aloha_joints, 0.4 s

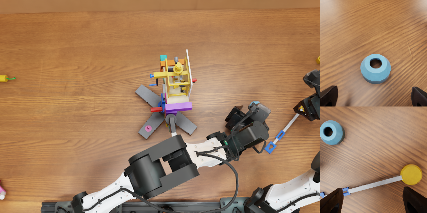R joints -40 107 80 -63 -19 -65, 306 -430 108, 24 23 -94, 47 -88 -9, 66. L joints -67 136 85 17 -25 -16, 294 -278 46, 68 -53 -51, -62 -79 0, 78. Camera 21 36 913, 34 -1 -94, -2 -100 0
[-1.178, 2.366, 1.475, 0.296, -0.443, -0.276, 0.80, -0.695, 1.863, 1.399, -1.096, -0.333, -1.140, 0.68]

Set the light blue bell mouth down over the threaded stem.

[-1.167, 2.413, 1.518, 0.308, -0.425, -0.262, 0.81, -0.695, 1.863, 1.399, -1.096, -0.333, -1.140, 0.68]
